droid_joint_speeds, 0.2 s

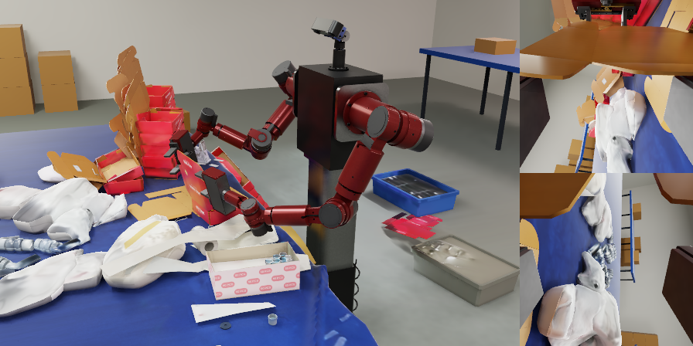R joints 141 -109 129 81 32 -89 31, 545 -311 191, 65 73 -22, 25 6 97, 66. L joints -110 -99 139 -57 59 -28 10, 486 -52 194, 30 -95 -3, -25 -5 -97, 65. Camera 903 1675 877, -32 -88 -34, -94 34 0

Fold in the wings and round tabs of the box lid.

[0.00, 0.00, 0.00, 0.00, 0.00, 0.00, 0.00, 0.15, 0.07, 0.00, 0.13, -0.17, 0.07, 0.17, -0.10, 0.16]
